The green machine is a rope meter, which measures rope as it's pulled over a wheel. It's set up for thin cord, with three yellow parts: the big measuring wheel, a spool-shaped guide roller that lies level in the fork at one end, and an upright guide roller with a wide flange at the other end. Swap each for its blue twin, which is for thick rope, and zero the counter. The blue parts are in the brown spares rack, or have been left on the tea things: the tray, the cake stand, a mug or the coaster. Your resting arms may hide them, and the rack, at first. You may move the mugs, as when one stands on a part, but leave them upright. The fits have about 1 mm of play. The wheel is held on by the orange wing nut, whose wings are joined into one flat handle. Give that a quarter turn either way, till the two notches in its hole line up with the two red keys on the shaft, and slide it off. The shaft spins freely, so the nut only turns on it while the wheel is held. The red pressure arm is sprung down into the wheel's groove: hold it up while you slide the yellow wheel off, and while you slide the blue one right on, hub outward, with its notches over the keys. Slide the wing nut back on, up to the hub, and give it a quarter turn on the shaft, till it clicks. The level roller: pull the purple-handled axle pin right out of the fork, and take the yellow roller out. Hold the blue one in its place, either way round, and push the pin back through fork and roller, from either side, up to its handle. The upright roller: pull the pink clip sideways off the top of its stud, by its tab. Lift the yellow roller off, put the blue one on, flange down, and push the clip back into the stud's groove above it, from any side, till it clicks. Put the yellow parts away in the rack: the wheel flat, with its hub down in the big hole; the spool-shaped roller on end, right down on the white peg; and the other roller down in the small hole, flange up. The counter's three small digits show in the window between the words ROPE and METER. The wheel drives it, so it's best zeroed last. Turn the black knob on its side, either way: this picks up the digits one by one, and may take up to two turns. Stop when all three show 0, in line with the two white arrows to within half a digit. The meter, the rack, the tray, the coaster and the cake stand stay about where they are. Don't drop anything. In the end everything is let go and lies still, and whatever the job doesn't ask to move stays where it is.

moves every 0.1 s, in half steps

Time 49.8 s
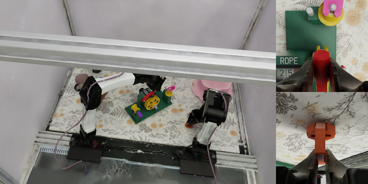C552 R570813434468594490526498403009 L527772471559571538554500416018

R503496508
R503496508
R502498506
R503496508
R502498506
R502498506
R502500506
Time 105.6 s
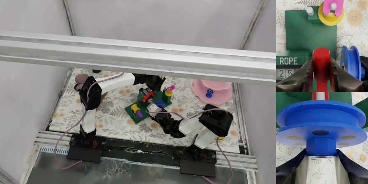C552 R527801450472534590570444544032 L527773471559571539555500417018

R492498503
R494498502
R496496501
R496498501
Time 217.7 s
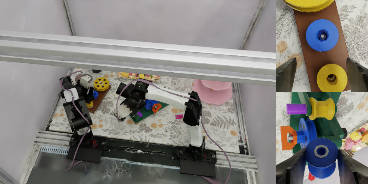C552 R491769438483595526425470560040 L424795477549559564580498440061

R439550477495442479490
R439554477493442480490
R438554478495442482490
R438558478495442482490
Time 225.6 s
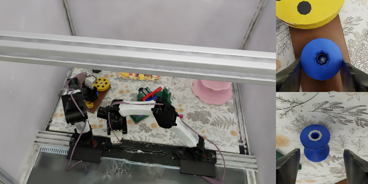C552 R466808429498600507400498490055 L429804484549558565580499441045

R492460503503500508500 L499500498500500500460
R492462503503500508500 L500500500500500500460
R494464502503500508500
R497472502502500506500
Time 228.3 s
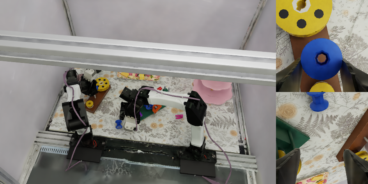C552 R478782432460592499408460502055 L431788482551558563580493441045

R500444490487506548500 L563426458478508462490
R503442490487506548500 L565426454475506461490
R505448489487506544500 L563426458478506462490
R506442491486506546500 L566416458480508461490
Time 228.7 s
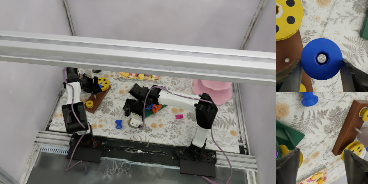C552 R482776432443582497418444508055 L440779477561556556577474441045

R506438491485506548500 L567412456478508459490
R506448488485504545500 L562418459479508463490
R508442490485504545500 L565414457480508461490
R506440488486504546500 L565412454478508459490
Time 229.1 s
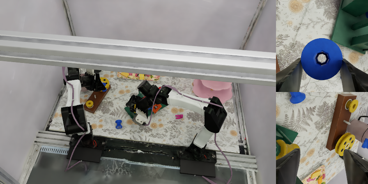C552 R486769433430572496429431514055 L447769472570551550571458443045

R506444488487504544500 L561418457480506461490
R510442490486504546500 L562412456480506461490
R512438489487504548500 L564408455477508460490
R509444489487502544500 L559412459479508463490
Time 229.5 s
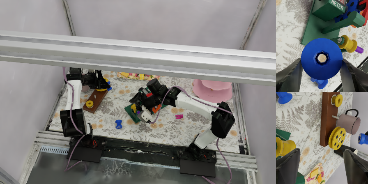C552 R490763433419559497442421521055 L455760467578544544562442447045

R509440489486502546500 L559408459480508461490
R509438489486500546500 L559408456478506462490
R511446488487500544500 L554412459481506462490
R514440488488500545495 L557404463484508463490
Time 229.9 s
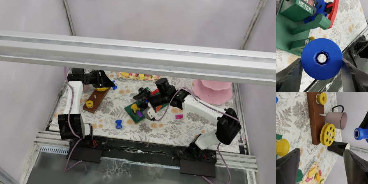C552 R493758434411546497455415526055 L462753462584538538553429453045

R512436486487500548495 L556400465484506460490
R514442488488500542500 L553406468486508463490
R515438490488500545500 L554402465486506463490
R516436488488500545500 L554404465484506463490
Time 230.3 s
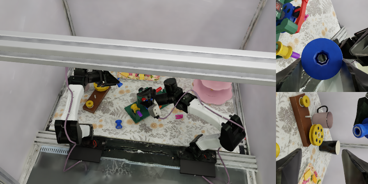C552 R497751434404528500473409532051 L471740457591525534538418459045

R516444488488500542500 L547416469483506465490
R518438487489500544500 L548420471480506465490
R519434489491500546500 L548420474477502464490
R519440489493500542500 L546426478480502468490
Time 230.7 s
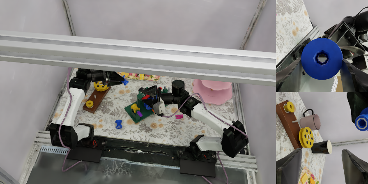C552 R500745435401511502491408538051 L479730451595514527523409466045

R522438489491500543495 L547420479481498467490
R525434490491500543495 L545416483480496465490
R525442490492500540500 L541424486481496467490
R532434490491502546500 L549416493481490462490
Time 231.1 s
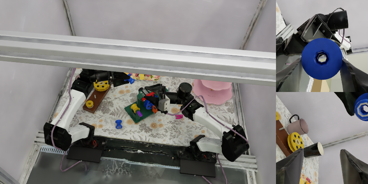C552 R504738435400494506507410542047 L487720445598503522509403476045

R535430487491502550500 L554406501479482456490
R541422488489504554500 L556432500486484466490
R544418489489504557500 L548462505493486476490
R536430489492504547500 L528484519500486486490
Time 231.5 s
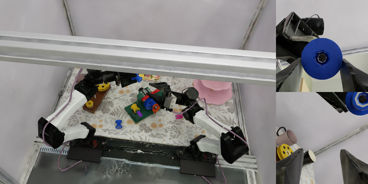C552 R508730435403475508525415547047 L495713440597492522496402483045

R536436492492506545500 L521496519501488492490
R534446493492506540500 L519496516503490493490
R535452497490508539500 L519498509503492493490
R534460500490508534500 L517498507504494495490
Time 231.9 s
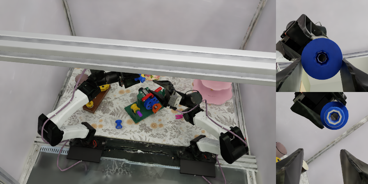C552 R511723434408462510538421549047 L499715441597493523497401485045

R527472500491508526500 L516498508504494495490
R520482501494506519500 L515494507505494494490
R514492500495504513500 L513494505505494494490
R513496501495504511500 L516494506505496494490
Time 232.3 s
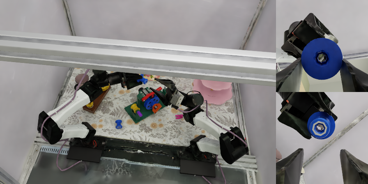C552 R513720434411457512543424549047 L501717441597494523497401486045

R510500500494504509500 L515496507505496494490
R511502502494504509500 L511494509505494494490
R510500500496502508500 L506492508505494494490
R506496498499502506500 L501486509507494493490
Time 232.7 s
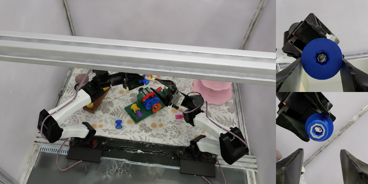C552 R514721435412454514546427550047 L503718441597494523497401486045

R503494498 L500484507508494494490
L500486507508496494490
L500486507507496495490
R497504500 L500488507507496495490
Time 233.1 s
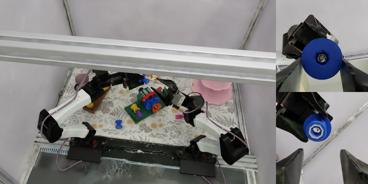C552 R515720435413453515548427549047 L503717441597492524496401485045

R497504500 L499490506505496497490
R498504501 L500494503
hold
hold
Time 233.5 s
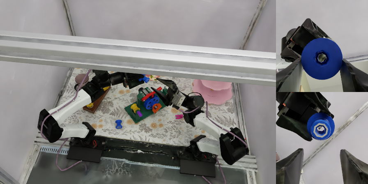C552 R515720435413453515548427549047 L503716442596490526495402483045

R497504500
R497504500
hold
R485498506498500497500
R472496510497502495500
R472492510
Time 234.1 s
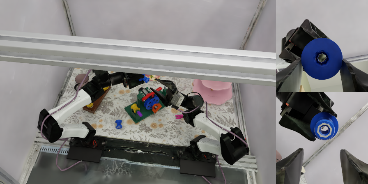C552 R514721434413454515547427550047 L503716442596490526495402483045

R471474508
R472462510504504502500
R475458506505502504500
R480460502506502505500
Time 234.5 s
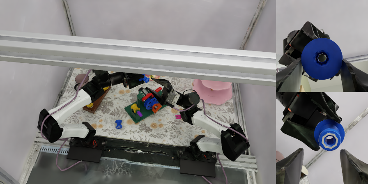C552 R508720435411456515545428552047 L503716442596490526495402483045

R487466502505502504500
R488466501507502503500
R493462497508500504500
R495466496508500504500
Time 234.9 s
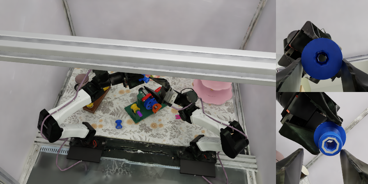C552 R506719436411456515545428552047 L503716442596490526495402483045

R498472497505500504500
R499472496506500505500
R499472496508500504500
R499472496508500504500
R499474496508500504500
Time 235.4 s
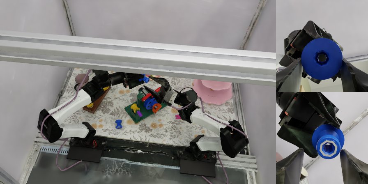C552 R506718436412455514545427552047 L503716442596490526495402483045

R502480496
R502490499501502502460
R502496499501502502460
R502498499500500500465
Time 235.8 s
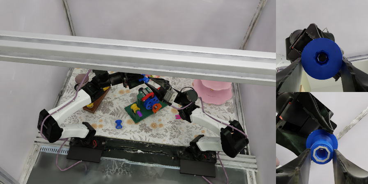C552 R506716436412454514547427550027 L503716441596491525495402483045

R499500498500500500473
R500500497500500500473
R500500497500500500473
hold
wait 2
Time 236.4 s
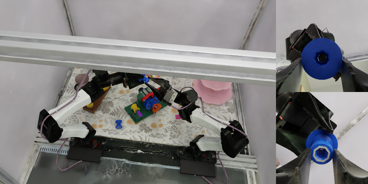C552 R506716436412454514547427550027 L503716441596491525495402483045

hold
L501500502500500500516
L501500502500500500516
L501500502500500500515
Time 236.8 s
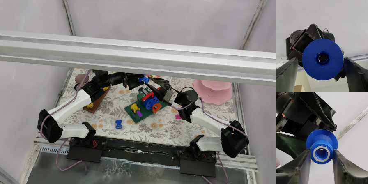C552 R506716435412454514547427550027 L503716441596491525495402483059

hold
R500504503
R500504503
R500504503
R500504503 L474506487497504502500
R500504503 L447516474496510505500
R500504503 L444518473495510506500
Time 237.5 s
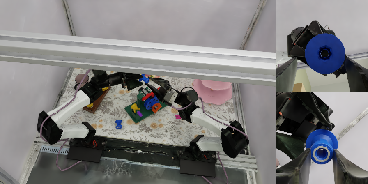C552 R506716435412454514547427550027 L500717440597491524495402483060

R510516518488502489490 L435522484493504507500
R522530531478504479490 L441528495487502509500
R530542543467506470490 L454554511475504520500
R532542541461504466490 L468574520465508530500
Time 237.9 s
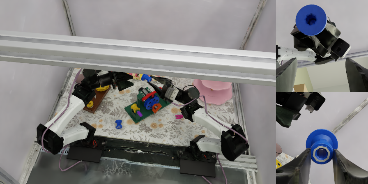C552 R510719441410462522544427553027 L490718441596494527498401484060

R527548535457500464490 L484588516455516537500
R523562536454498462490 L489588515454518539500
R523572536451498461490 L486576512458518537500
R523572533449498462490 L482568505461520535500
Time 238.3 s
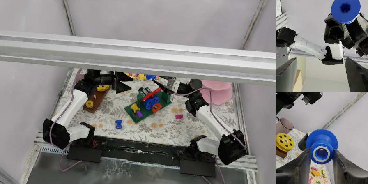C552 R515723448407481531535432564027 L489732447596518521517402507060

R526572533451498461490 L480568502461520535500
R527572532452500460490 L478568501461520535500
R530572528452500460490 L477568499461520535500
R530572525454498462490 L476566497460520533500
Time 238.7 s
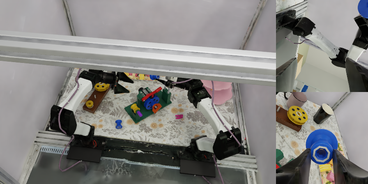C552 R520730456407504537528442577027 L487745452591540509536410525060

R533572523454498462490 L475562496461520532500
R534570520455498463490 L475562496460518530500
R534568517455498463490 L475560496460518530500
R534564513456496465490 L474558498459516532500
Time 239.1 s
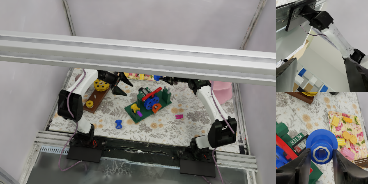C552 R525738464411528537522455587027 L485756455584554493553424537060

R536562514457498464490 L473558504460514533500
R539562514457500464490 L472558505461512535500
R541562513457502464490 L471558504459512536500
R544558513456502465490 L471556504459512536500
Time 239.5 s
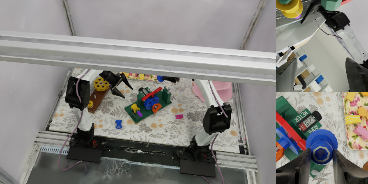C552 R529746470418549531517469593027 L484768459572565477567442546060

R545556512456504465490 L481558501467510530500
R545554512456504465490 L490562497476508524500
R546554509456504465490 L498552487483504514500
R545552508456504465490 L506544484489502508500
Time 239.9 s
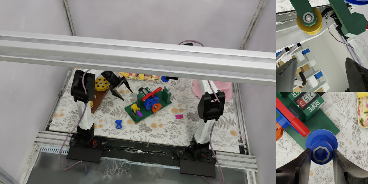C552 R535753477429567523517484597027 L482778461564570469574453548060

R535538495466502475490 L508530480491500504500
R531538485471500479490 L508528477488500504500
R525532480477500484490 L507522478488498504500
R521526488482500488490 L506522477486498505500
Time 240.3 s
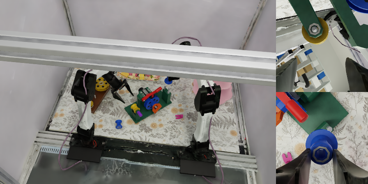C552 R539760479438577516518494598027 L484783459563570468575453547060

R518524495484500492490 L504520475485498503500
R513518491487498495490 L502512479486498505500
R508514490490498497490 L500506483486498505500
R502510486493496500490 L500500486488498504500
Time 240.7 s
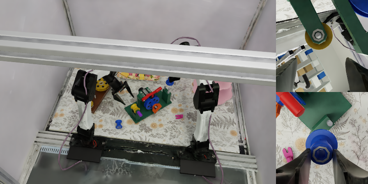C552 R541763480442580513519498598027 L484785458563570467576454546060

R501512484494496502490 L498498484487498502500
R500516486495496503490 L498498484485498503500
R500522486495496503490 L498498484485498503500
R498518487495496503490 L498496484485498503500
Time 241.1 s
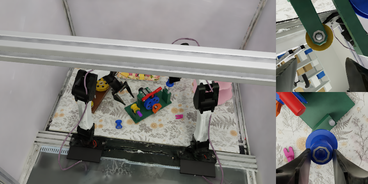C552 R541766479442581511518500598028 L484786458563570466576455547060

R498506490 L498494484490498502500
R498498490 L499494488493498500500
R499498488 L500494493
R498498487 L499494496
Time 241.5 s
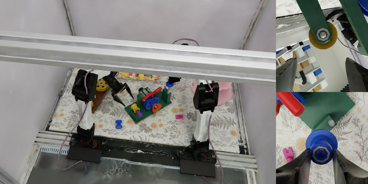C552 R541767480442581511518499598028 L484786457562570464576459550060

R498498487 L502494499
R498498487 L502494499
R498494490 L503494500
R498492490 L501494502
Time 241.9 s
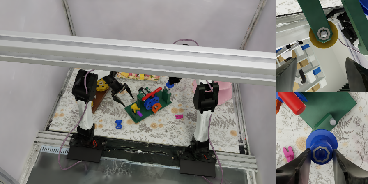C552 R541768479442581510517500599028 L484786456562569463576459550060

R496490491 L501494502
R496490491 L501496502
R496492491 L501496502
R497496495
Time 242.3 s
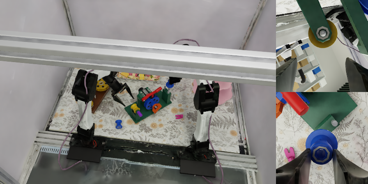C552 R541767478441580510517500599028 L484785456562569463576459550060

hold
hold
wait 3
R498508504503500500490
R495516506504500499490
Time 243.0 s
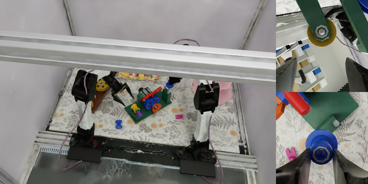C552 R541767478441580509516501599028 L484785456563569464576458550060

R493522505
R493520505
R496514508507500500490
R497510510507500500490
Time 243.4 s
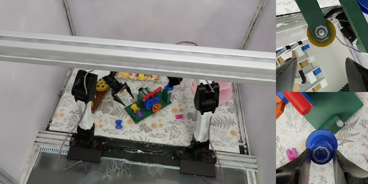C552 R541771477441580508517502599028 L484785456563569464576457550060

R498508511507500500490
R497512510507500500490
R499514508506502498490
R499512508507502500490
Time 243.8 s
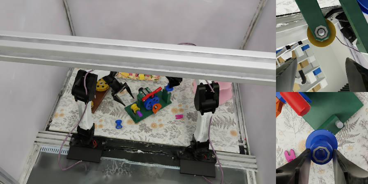C552 R541773477441580509516502599028 L484785456563569464576457550060

R497512507
R499512506
R499512506504500499490
R499512506
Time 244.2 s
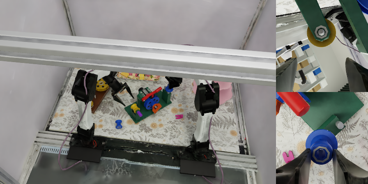C552 R541775477440580509517501599028 L484785456563569464576457550060

R499510506
R499508506
R498504504
R498502504
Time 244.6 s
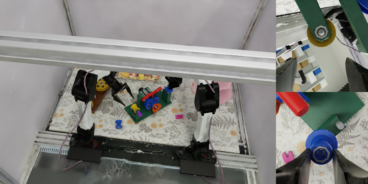C552 R541776477440580509517501599028 L484785456563569464576457550060

R498502504
R498500504
R498500504
R498498504
